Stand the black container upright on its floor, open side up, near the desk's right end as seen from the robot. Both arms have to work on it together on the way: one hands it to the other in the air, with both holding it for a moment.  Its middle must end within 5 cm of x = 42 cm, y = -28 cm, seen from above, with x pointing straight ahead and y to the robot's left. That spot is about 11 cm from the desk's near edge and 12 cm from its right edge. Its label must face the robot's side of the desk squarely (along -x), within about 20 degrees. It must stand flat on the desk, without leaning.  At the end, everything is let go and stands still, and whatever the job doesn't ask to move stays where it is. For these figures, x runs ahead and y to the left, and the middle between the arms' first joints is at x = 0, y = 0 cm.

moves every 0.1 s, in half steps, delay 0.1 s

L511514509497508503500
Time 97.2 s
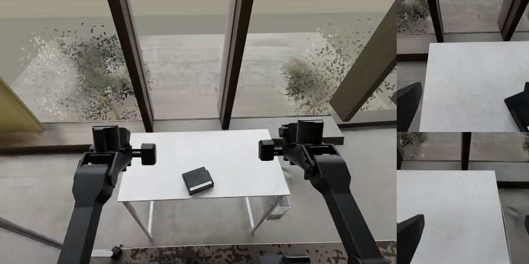C550 R570641359499566575600499503086 L446637351496563578600500505086

L521526519491516505500
L541552529485530511500
L559568534479542515500
L572582534478552515500
L574584529478556515500
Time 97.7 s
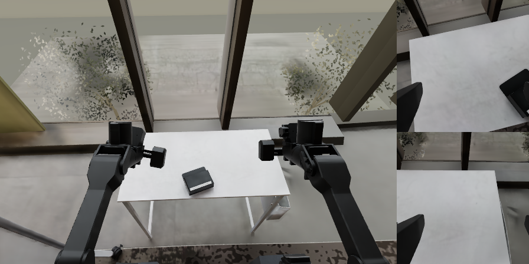C550 R570641358499566575600499503086 L457650358510573567597508477086

L578590522478560515500
L581590517479560515500
L578592507480560510500
L580594502482560508500
L578598494485558505500
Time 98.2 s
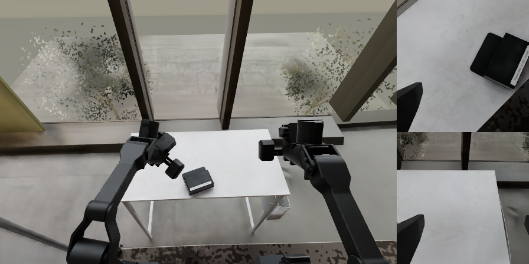C550 R570641358499566575600499503086 L476674361531585541571508430086

L577602491487556504500
L568602489488546502500
L559600488490536501500
L541576491496522499500
L522556495498512501500
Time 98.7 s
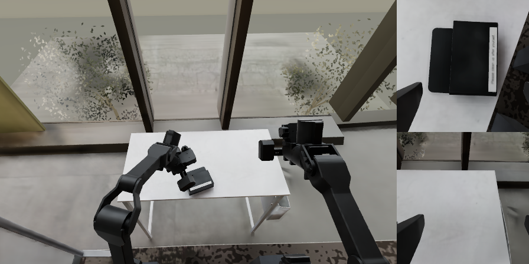C550 R570641359499567575600499503086 L492698358541589520541501409086

L508526498
L504508499
hold
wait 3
L505518503
L510536505
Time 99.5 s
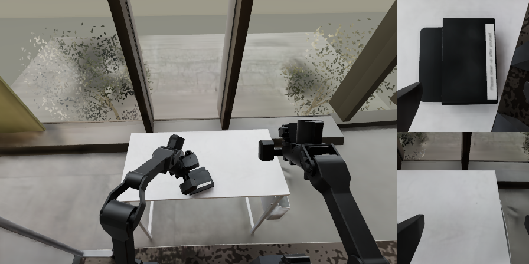C550 R570641359498567575600499503086 L493702358542589519539501408086

L514560506
L518574509
L518568509
L515554508
L511540507500498500500
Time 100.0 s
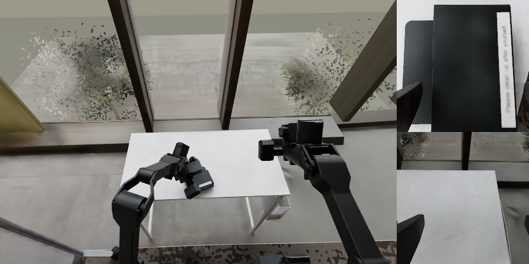C550 R570641359498567575600499503086 L498717360542589519539501408086

L510536505
L505522503500498500460
L503508501499500498460
L500500500500500500460
L501498502500500500460
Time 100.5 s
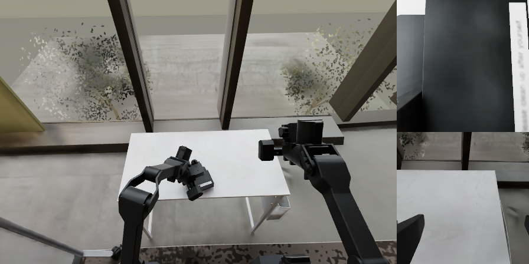C550 R570641359498567575600499503086 L499722360542589519540501408069

L500500500500500500460
L498498501500500500460
hold
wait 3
R499504503497494497460 L506482506504502499490
R498508507493490492460 L511466509508506500490
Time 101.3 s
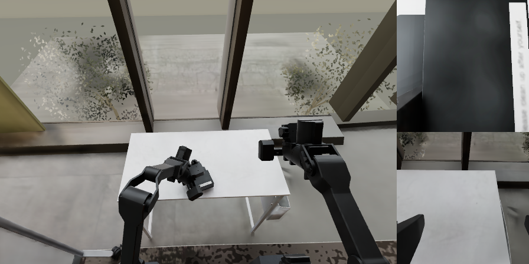C550 R569641359498567574600498504072 L499721360541589519540501408069

R497514511487482485474 L532458530528518502490
R496518514482476483495 L552462545545530503490
R497522518478468477510 L569472554556538504490
R498522520478462476500 L576478554559540502490
R500524519476458478500 L578482547562538504490
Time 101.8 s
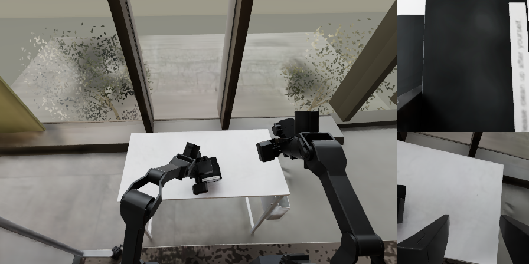C550 R569646362493578562594485529043 L512713370548579539515536408069

R500524519476456478500 L579482538564536505490
R499526517478454482500 L580476529564534505490
R499526517479452486500 L581472523564532505490
R498528515479450488500 L581466512566528504490
R498530515480452490500 L579464505568526504490
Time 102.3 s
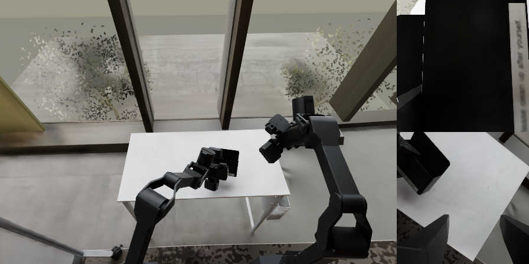C550 R568652366484590541572483567043 L532708376561553559489580440069

R497536511481452493500 L573454494568524502490
R497540509482450497500 L572448484570522501490
R496542508485456500500 L563444474567516500490
R493544504486464502500 L556446470563512499490
R492538500490480503500 L540454473546508498490
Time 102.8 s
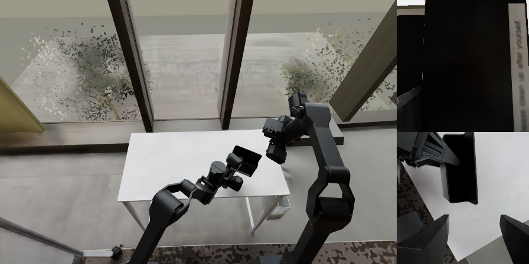C550 R567662368473594519540493591043 L550697372573516567482598497069

R492530500494490502500 L525464480533504498490
R496518499 L512480490516502499490
R497506499 L503494497506500500490
hold
hold
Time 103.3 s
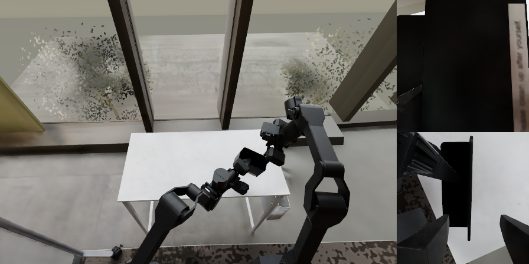C550 R566666368471595515536496593043 L553692369574505567483598512069

hold
R494518502
R488536502
R483556505500502500500
R482564508
R484556509500502500479
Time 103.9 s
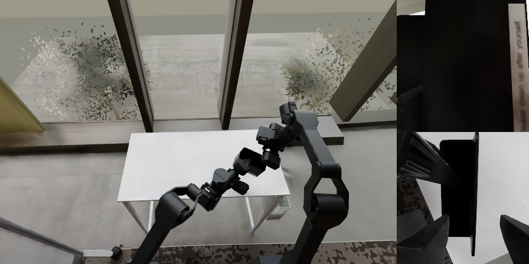C550 R564674368471594516537496593043 L553692369574505567483598512069

R488546508500500500479
R495526504500500500467
R499510503500500500487
R500502500498500501493
hold
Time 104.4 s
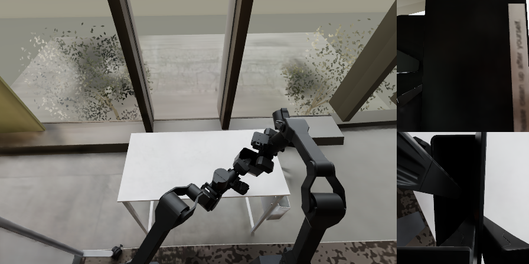C550 R561681370471594516537496593002 L553692369574505567483598512069

hold
hold
hold
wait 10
L502498499500500500518
L501500502500500500518
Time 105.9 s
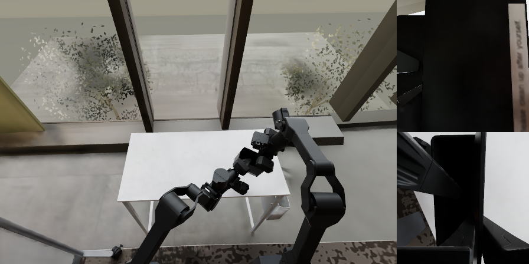C550 R561681370471594515537496593002 L553692369574505567483598512069

L500500500500500500517
hold
hold
hold
L489502485
L480504469
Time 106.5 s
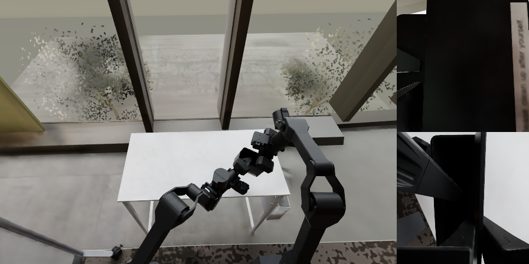C550 R561681370471594515537496593002 L553692368574505567483598512085

L464504440
L450502421
R511512509500494494499 L458502432
R520524517498486488499 L468502451
R541542531495468478499 L486498477
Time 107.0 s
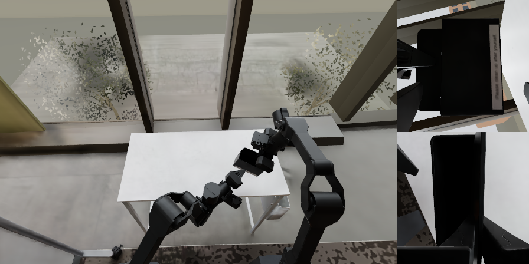C550 R563683371474595514533495594002 L543692354574505567483598512085

R559556540492454473499 L494500494
R562570537490452474499
R553576529489458478499
R533560517494474487499
R517546507498486492499
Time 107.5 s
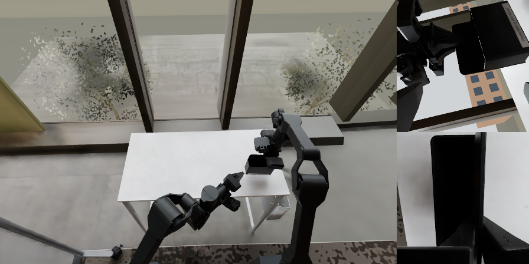C550 R576700378489599499497500600002 L543692353574505567483598512085

R507532502
R503530501
R502514499
R502506499
hold
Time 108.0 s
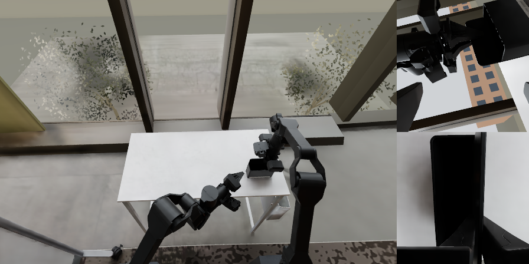C550 R577705379490599500496500600002 L543692353574505567483598512085

hold
hold
R499500498498500501521
R499500498498500501521
R500502500500500500517
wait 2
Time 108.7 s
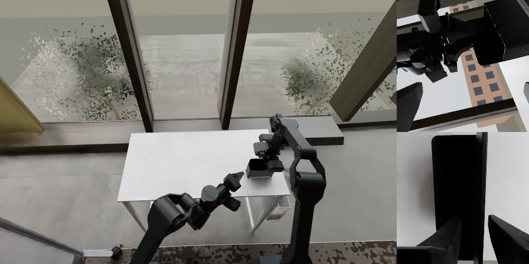C550 R577705379490599499496500600021 L543692353574505567483598512085

hold
L499504498
hold
R503478501502500499524
R504458501502500499524
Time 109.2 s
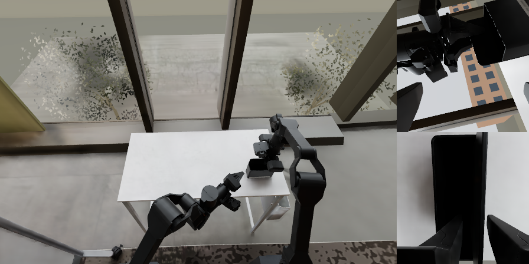C550 R577704379490599500496500600033 L543692353574505567483598512085

R508424498517500501512
R512404490530500503500
R509420489530500501500
R505446488523500501500
R501478491511500501500
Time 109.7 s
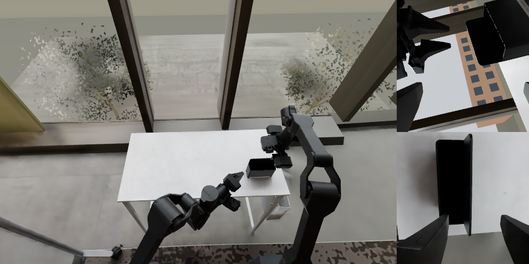C550 R579686377489598518496482598044 L543692353574505567483598512085

R499494498
hold
hold
hold
hold
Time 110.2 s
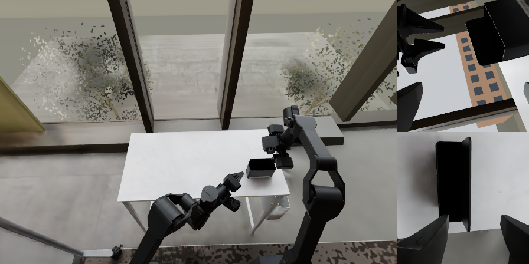C550 R579685377489597520496480598044 L543692353574505567483598512085

hold
hold
hold
hold
hold
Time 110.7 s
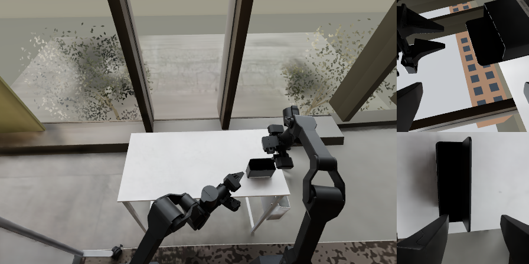C550 R579685377489597520496480598044 L543692353574505567483598512085

hold
hold
hold
hold
hold
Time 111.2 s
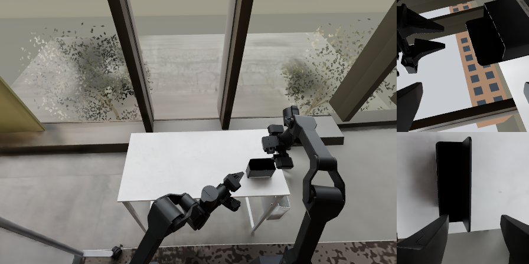C550 R579685377489597520496480598044 L543692353574505567483598512085

done
